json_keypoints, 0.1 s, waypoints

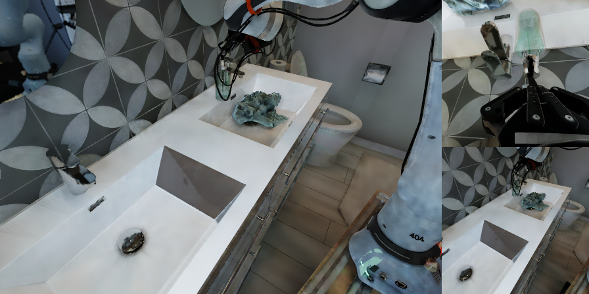R 784 -132 319, 62 4 -79, -10 99 -3, 0. Camera 63 500 647, 57 -50 -65, -65 -76 0
{"arm": {"points": [709.8, -136.9, 413.4, 784.8, -142.3, 319.5, 782.8, -122.4, 318.8]}}

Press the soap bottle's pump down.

{"arm": {"points": [703.0, -137.1, 389.8, 772.9, -139.7, 291.8, 770.8, -119.8, 291.8]}}
